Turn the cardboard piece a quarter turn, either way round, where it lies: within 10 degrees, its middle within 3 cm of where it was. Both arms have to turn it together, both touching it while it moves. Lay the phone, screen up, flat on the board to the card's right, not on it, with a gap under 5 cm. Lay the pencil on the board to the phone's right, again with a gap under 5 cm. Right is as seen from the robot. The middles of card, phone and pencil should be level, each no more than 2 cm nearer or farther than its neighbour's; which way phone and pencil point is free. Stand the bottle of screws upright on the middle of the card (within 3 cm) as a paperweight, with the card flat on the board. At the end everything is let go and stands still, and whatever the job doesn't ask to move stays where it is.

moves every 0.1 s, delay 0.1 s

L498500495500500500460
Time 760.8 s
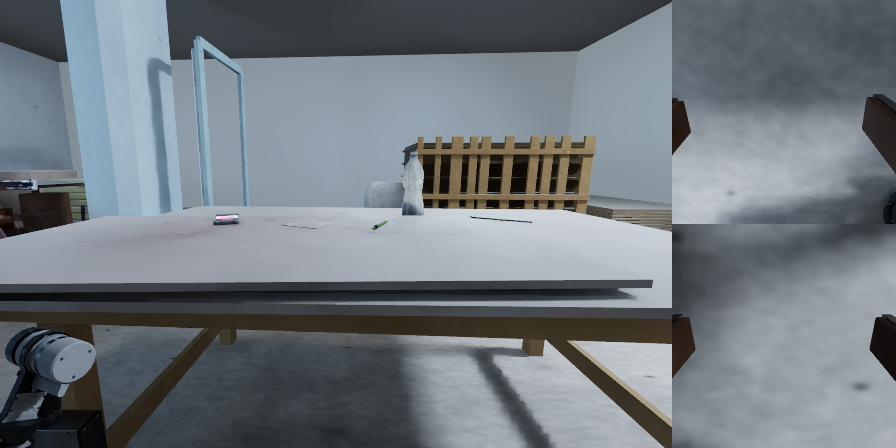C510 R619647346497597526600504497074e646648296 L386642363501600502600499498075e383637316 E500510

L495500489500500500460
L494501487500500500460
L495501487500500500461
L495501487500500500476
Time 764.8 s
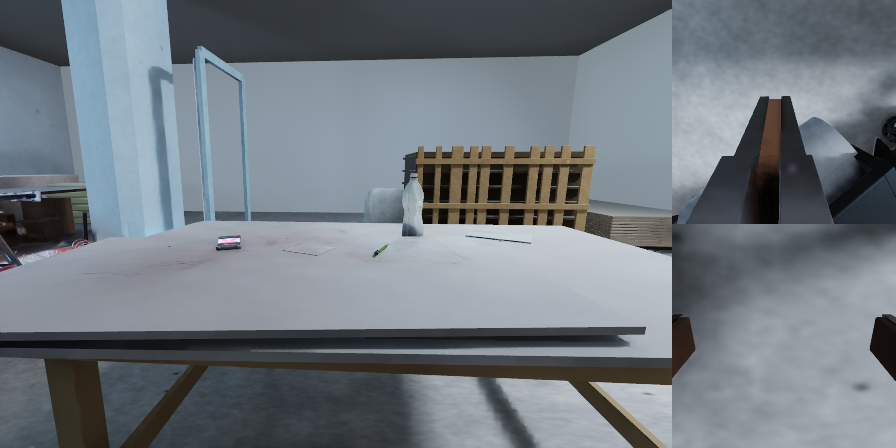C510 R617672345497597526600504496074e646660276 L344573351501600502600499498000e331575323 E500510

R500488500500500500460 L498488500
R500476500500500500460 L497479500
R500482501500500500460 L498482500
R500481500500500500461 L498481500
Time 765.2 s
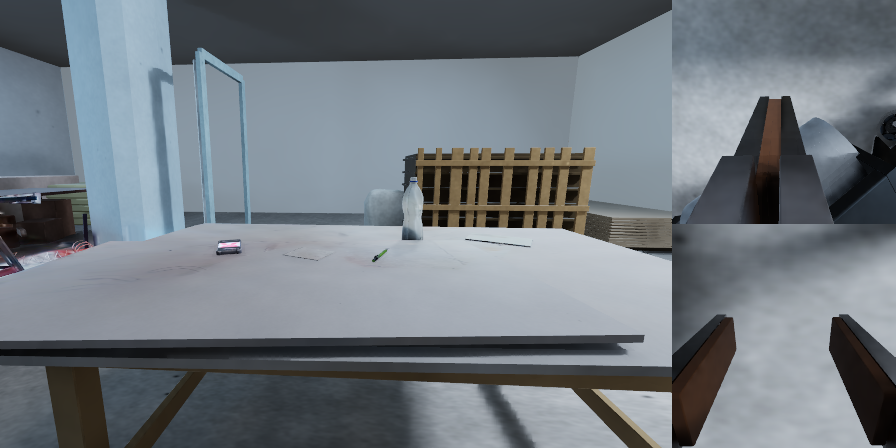C510 R617669344497597526600504496025e645658275 L343570352502600502600499498000e331573324 E500510

R500475499500500500476 L496478500
R500482501 L497483500
R500482501 L498482500
R500475500 L497478500
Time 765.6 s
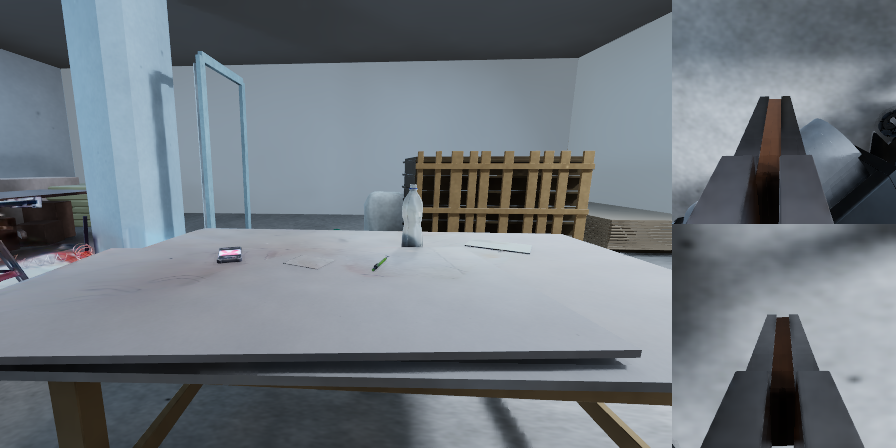C510 R618666345497597526600504497000e647655277 L342567349501600502600499499000e331570321 E500510

R500481500 L498483500
R500481500 L498482500
R500475500e506475502 L497478500
R500482501e507479500 L498482500
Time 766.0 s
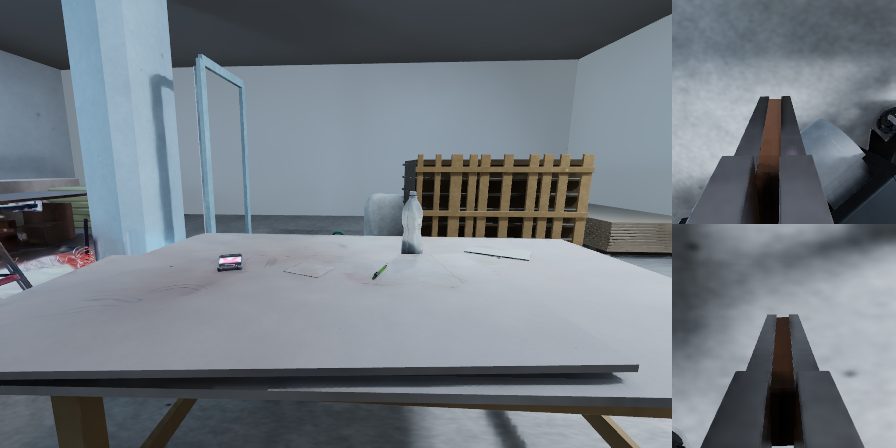C510 R620666347497597526600504496000e649657279 L343569353501600502600499498000e333573325 E500510

R500482500 L498481500
R500475499 L497478500
R500482500 L497483500
R500482501 L497482500
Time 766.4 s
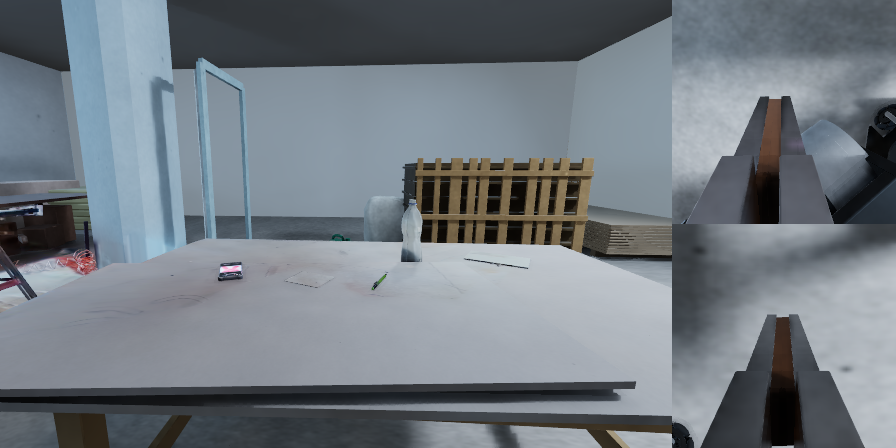C510 R616665342497597526600504496000e646655275 L338568350501600502600499498000e328571321 E500510

R500475500 L497478500
R500481500 L498483500
R499481500 L498482500
R499475500 L497478500
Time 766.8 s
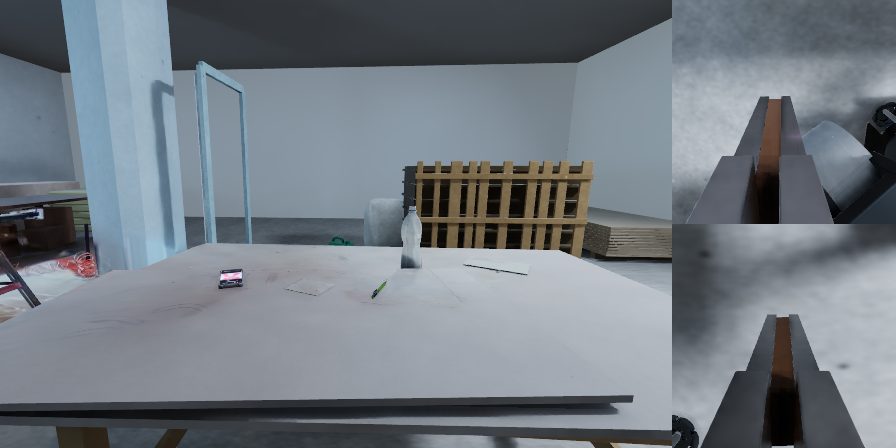C509 R619664346497597526600504498000e650654280 L341568348501600502600499500000e331570319 E500510

R500482501 L498482500
R500482500e506480500 L498481500
R500475499e506475502 L497478500
R501482501 L498483500
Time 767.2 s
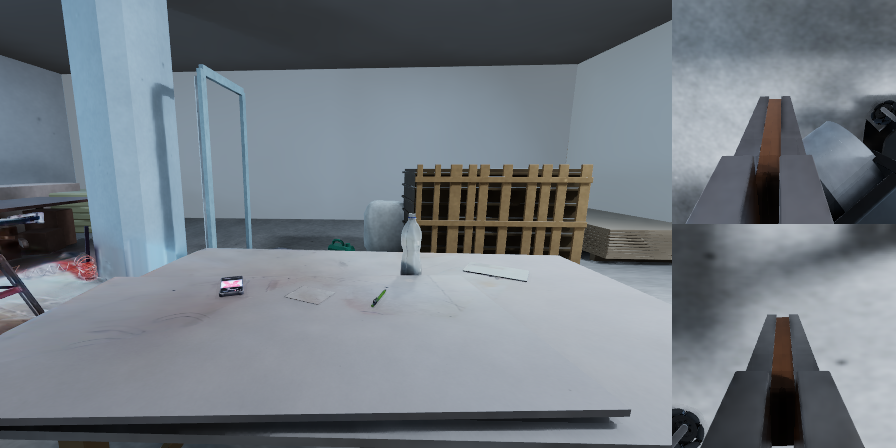C510 R620666345497597526600504496000e651657280 L341571352501600502600499498000e332574323 E500510

R500482501 L497482500
R500475499 L496478499
R500481500 L498482500
R499481501 L498481500
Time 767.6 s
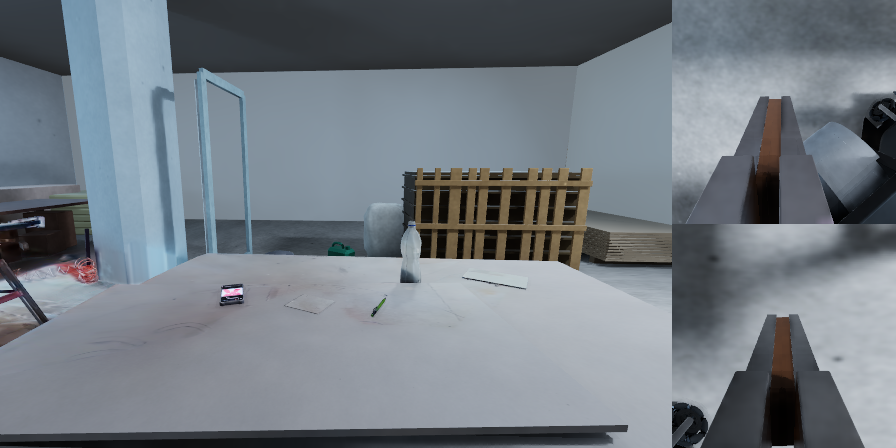C510 R618662347497597526600504498000e651653282 L338567350501600502600499499000e330570321 E500510

R500475500 L497478500
R500482500 L498483500
R500482500 L498482500
R500475500 L497478500
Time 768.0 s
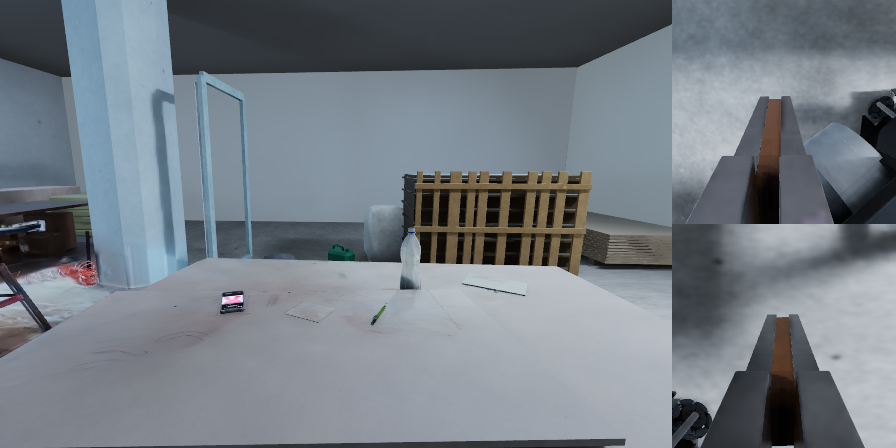C510 R618661345497597526600504497000e650652280 L337567350501600502600499498000e329570321 E500510

R500482500 L498483500
R499482500e506480501 L497482500
R499475500e506474503 L496478500
R501481501 L498482500
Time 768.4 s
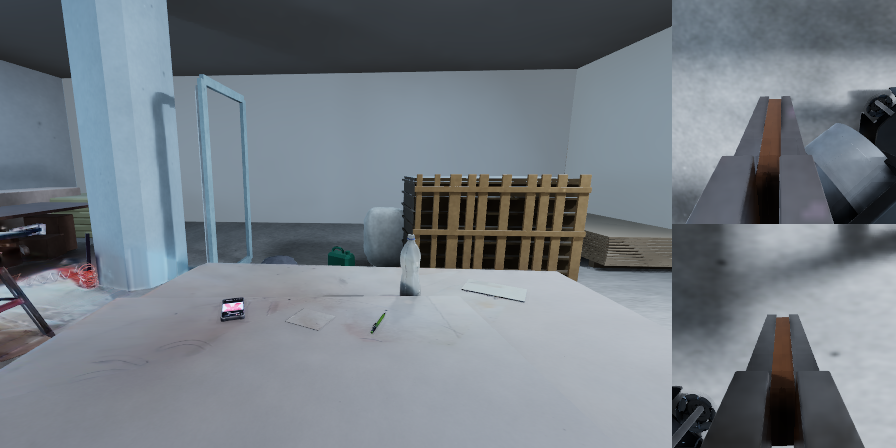C510 R617659343497597526600504497000e650651279 L334566347501600502600499499000e328569318 E500510

R500482500 L498481500
R500475499 L497478500
R500482500 L498483500
R500482501 L498482500
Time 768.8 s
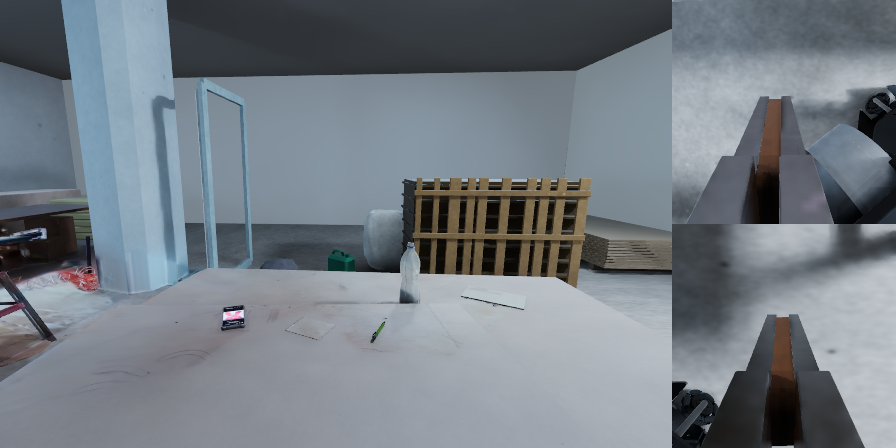C510 R618662344497597526600504495000e650653280 L335569354501600502600499497000e328572324 E500510

R500475500 L497478500e499479499
R500481500 L497482500
R499481500 L497481500
R500475500 L497478499
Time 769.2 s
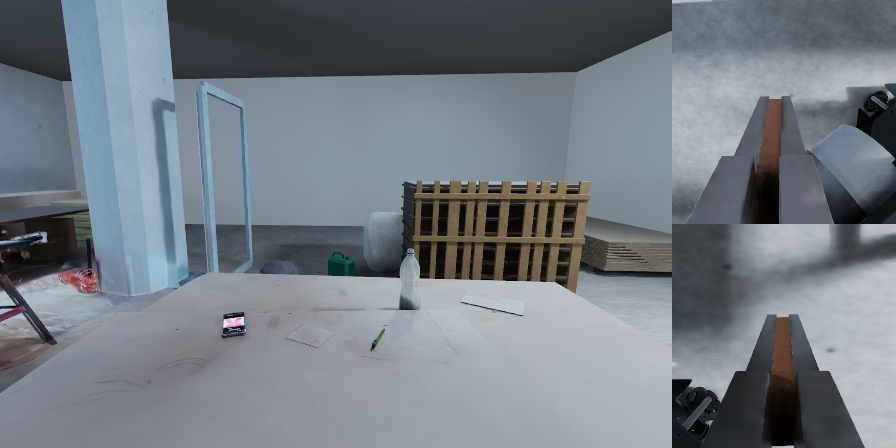C510 R619659347497597526600504497000e652651284 L334567353501600502600499498000e329570322 E500510

R500482501 L498483500
R500482500 L498482500
R500475500 L497478500
R500482501e505480501 L498483500
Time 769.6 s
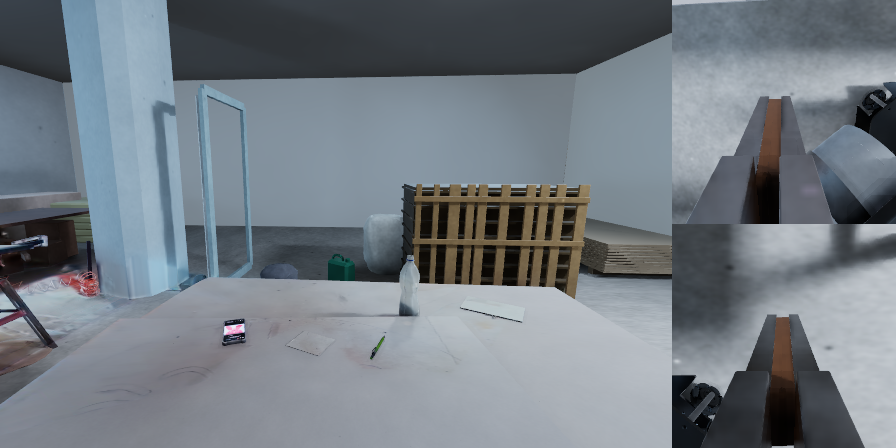C510 R617658343497597526600504496000e649651281 L331567351501600502600499498000e326570321 E500510

R499482500e506479500 L498482500
R500475499 L497478500e498478498
R500481500 L498482500
R500494501 L499492500
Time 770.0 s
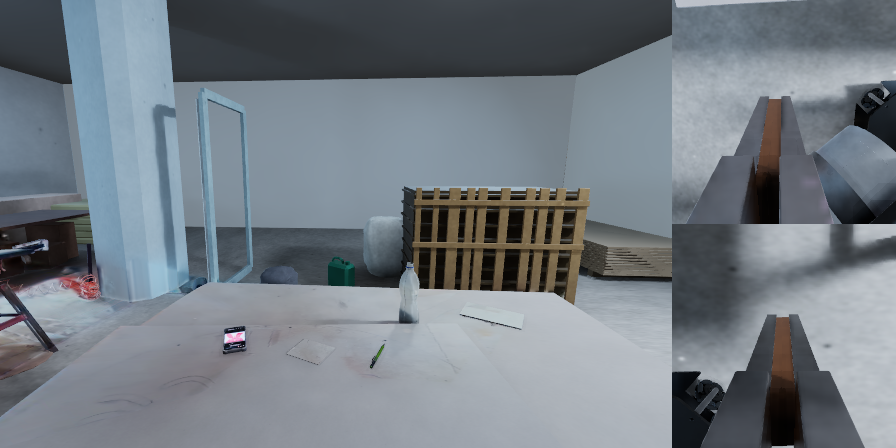C510 R619660346497597526600504497000e653653284 L332569351501600502600499498000e328573320 E500510

Le495497496
Le495498496
hold
hold
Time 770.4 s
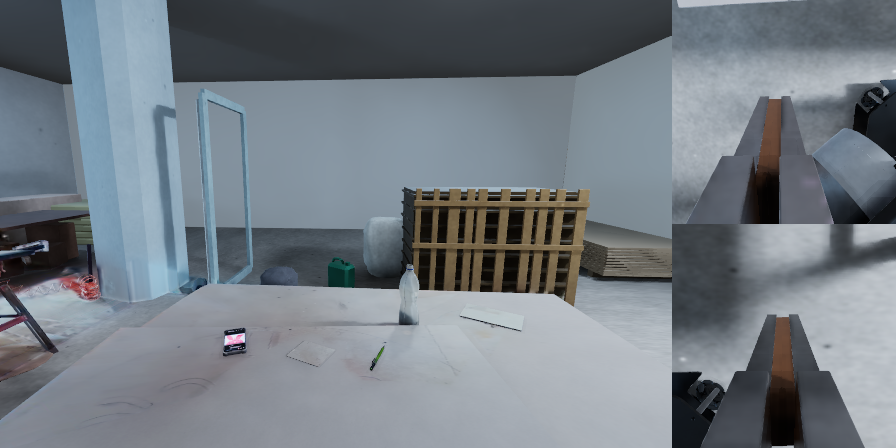C510 R619662346497597526600504497000e653653284 L332571351501600502600499498000e328573320 E500515

E500646
E500646
E500605
E500535
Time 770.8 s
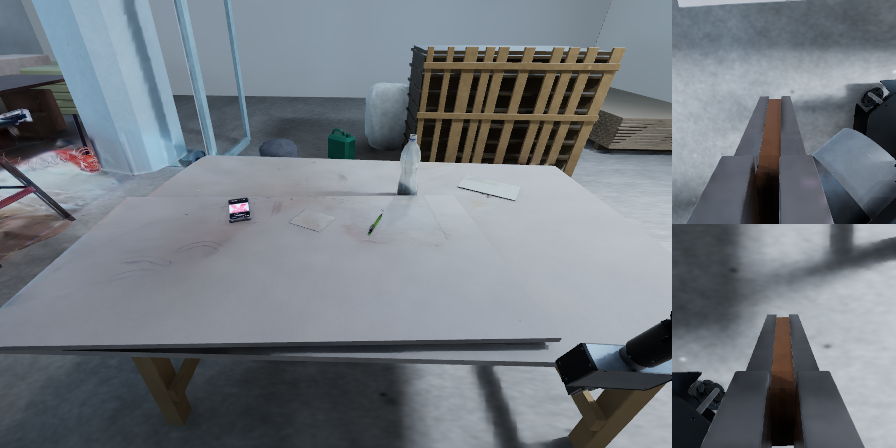C532 R617657341497597526600504497000e652649280 L331566345501600502600499499000e326569314 E500534

hold
hold
hold
R497498502500498500500e498499503
R488494509500492502500e493497512
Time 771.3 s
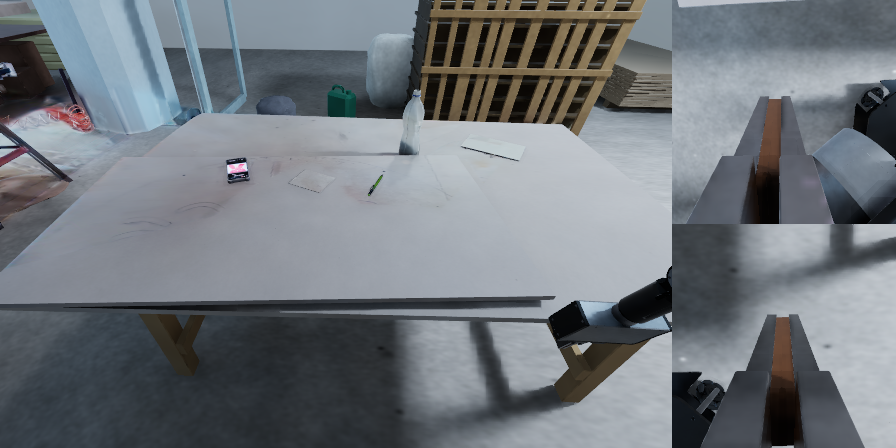C539 R618655341497597526600504498000e652647281 L332564346501600502600499498000e327567315 E500539

R476488518500484503500e486494523
R465482525500478504500e480490533
R457476529501473505500e476486539
R453470530503469506500e473482541
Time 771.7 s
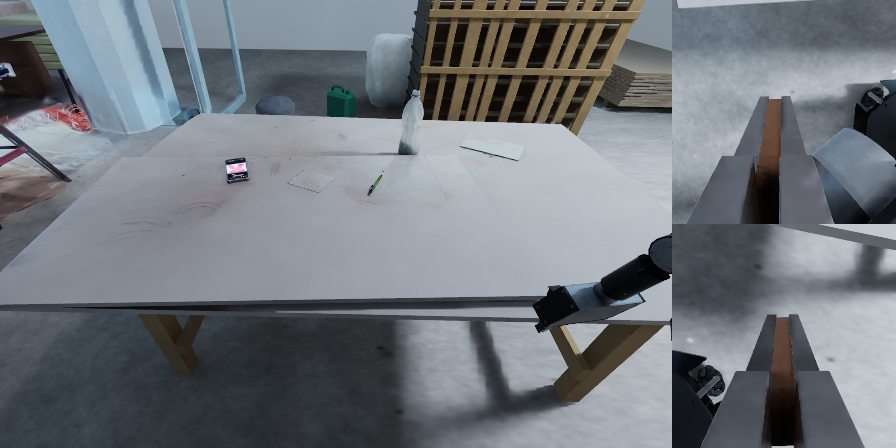C539 R604648351483596522595510530000e645643292 L332564346501600502600499498000e327567315 E500539

R450466528504468505500e471479541
R450464525505469505500e471476540
R454465521505471504500e473475535
R461468515505475503500e477476530
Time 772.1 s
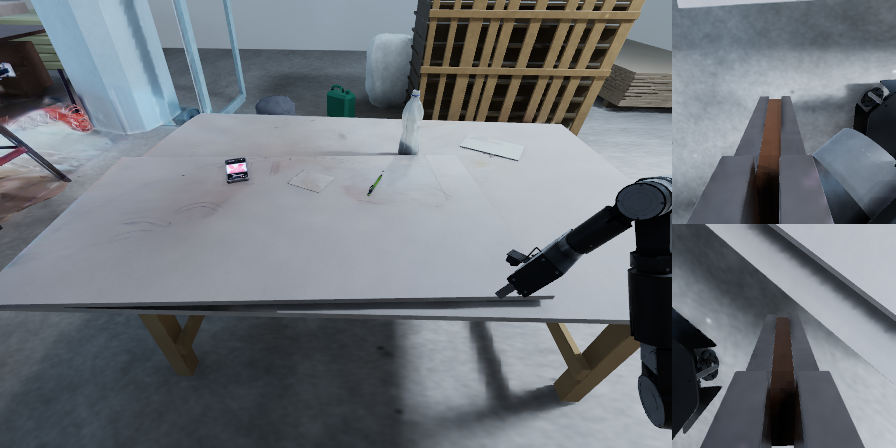C539 R583634361467593517570512571000e634634307 L332564346501600502600499498000e327567315 E500539

R470474510504481503500e483481522
R483484506502489502500e489488513
R494493503501496500500e495495505
R498498501
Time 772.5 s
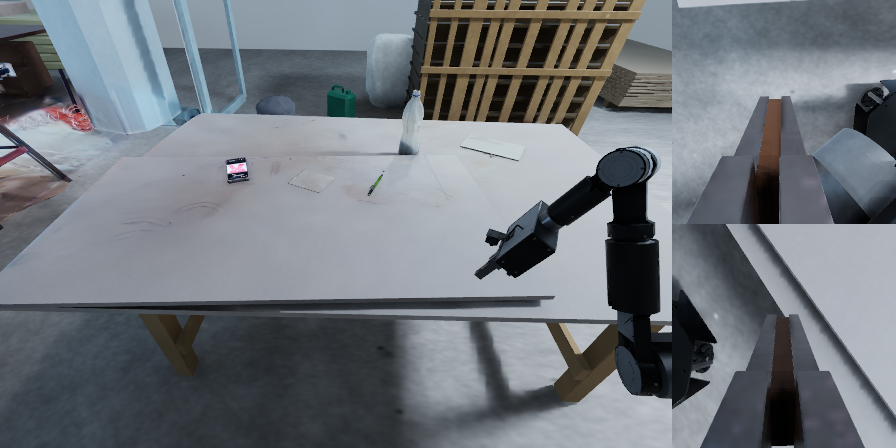C539 R575627364462591513555511583000e628629314 L332564346501600502600499498000e327567315 E500539

hold
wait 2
L499503501e498502498
L497511502500500498500e493508494
L494522502500500495500e486516487
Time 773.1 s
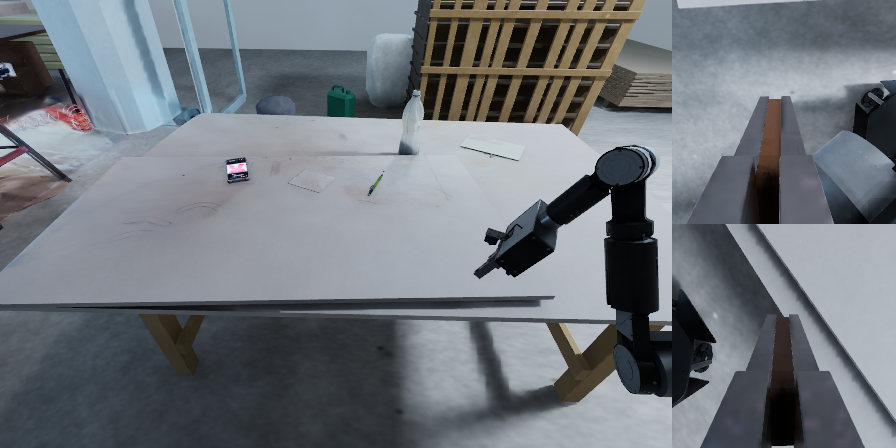C539 R575627364462592514555511583000e628628315 L331566347503600502600497498000e325569313 E500539

L491531502500500493500e479522479
L488538501500499491500e474526471
L486543499501498490500e470528463
L485544496502498490500e467526455
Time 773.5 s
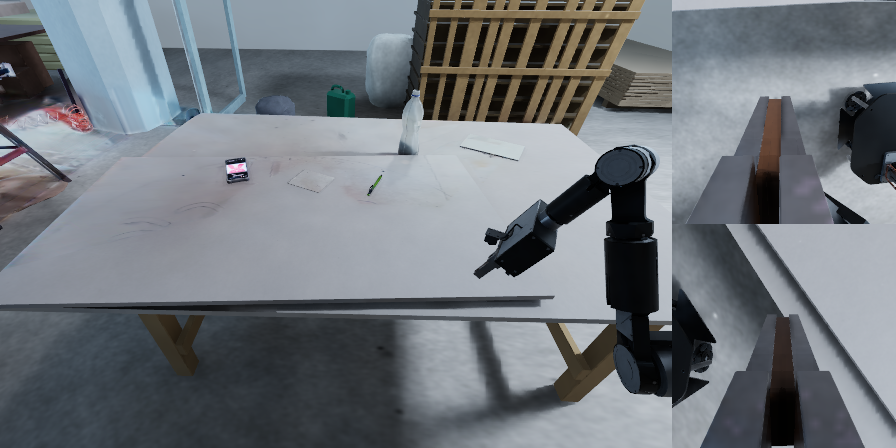C539 R575627364462592514555511583000e628628315 L327582348516599504599484499000e315578301 E500539

L484543493502497491500e466521448
L483539491502496491500e467513443
L484533490503496492500e468504440
L486526490504496494500e471493439
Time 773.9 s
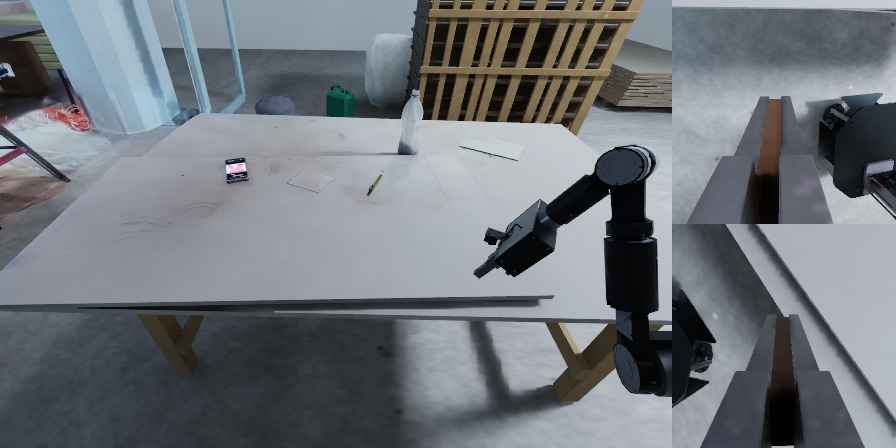C539 R575627364462592514555511583000e628628315 L321598346530595511595470502000e302583279 E500539

L489518491505496495500e475482441
L493511495505496497500e480471447
L498506499504497499500e485460456
L505503504504499499500e490453467
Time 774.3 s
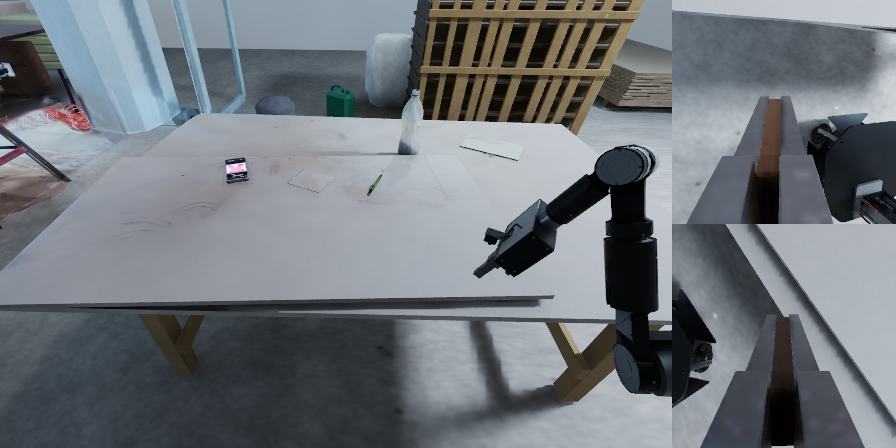C539 R575627364462592514555511583000e628628315 L319603345535591521593464504000e293573257 E500539

L512501510504501500500e496449478
L518501515503502500500e500448490
L524502518503502500500e505450500
L531510519501503501500e507455510
